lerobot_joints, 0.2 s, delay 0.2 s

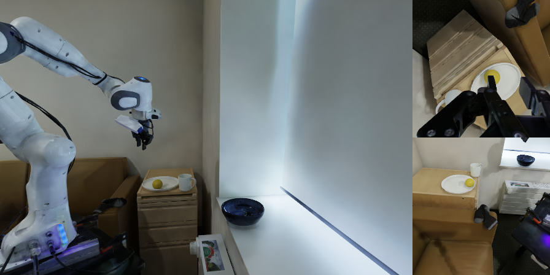R joints 10 -34 -16 -154 19 130 -23, 408 34 552, 21 39 -90, -14 92 36, 36. Camera -199 -850 737, 78 61 -14, 61 -79 0
{"j1.pos": 10.1, "j2.pos": -33.9, "j3.pos": -15.9, "j4.pos": -153.8, "j5.pos": 19.4, "j6.pos": 130.4, "j7.pos": -22.9, "grip.pos": 40}

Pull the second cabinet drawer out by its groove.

{"j1.pos": 22.2, "j2.pos": -21.0, "j3.pos": -32.7, "j4.pos": -155.0, "j5.pos": 45.0, "j6.pos": 141.2, "j7.pos": -45.9, "grip.pos": 41}
